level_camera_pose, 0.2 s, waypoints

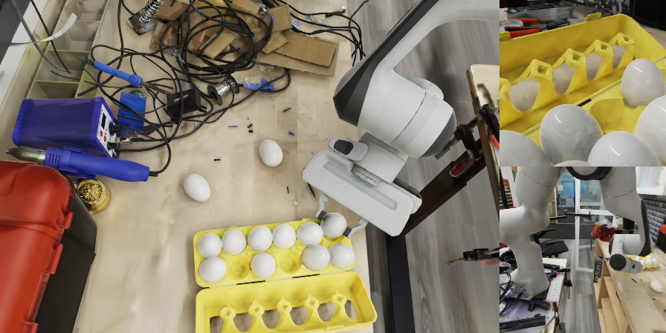R 162 651 210, -51 50 -70, -81 1 59, 44. Camera 711, 1 89 45, 100 -1 0
R541663302449550430419501559044

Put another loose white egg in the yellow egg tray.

R541664302448550431420500560040
